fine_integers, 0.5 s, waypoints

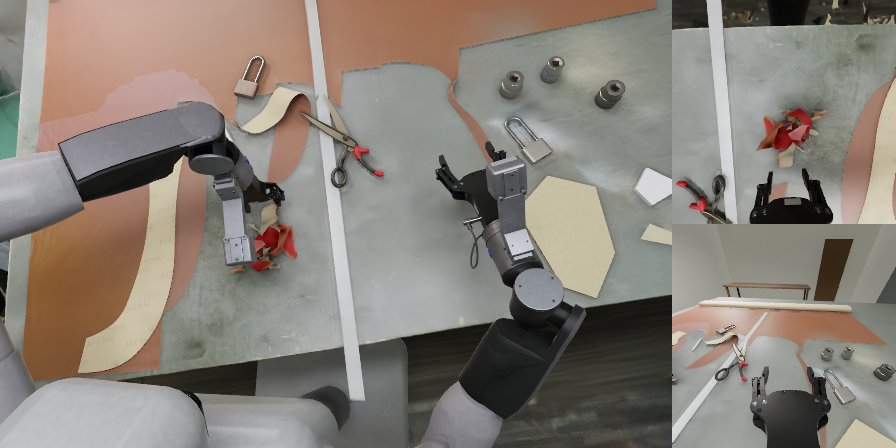R 469 -318 151, 92 27 -27, 28 -96 0, 70. L 422 52 55, 1 0 -100, -17 99 0, 54. Camera 148 -206 852, 28 14 -95, 4 -99 -13
46895,-31818,15095,-23545,-3351,-17766,7040,42229,5249,5487,-2657,31239,-6,5359

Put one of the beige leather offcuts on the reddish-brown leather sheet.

46895,-31818,15095,-23545,-3351,-17766,7040,42437,5062,1611,-2725,31243,44,5200
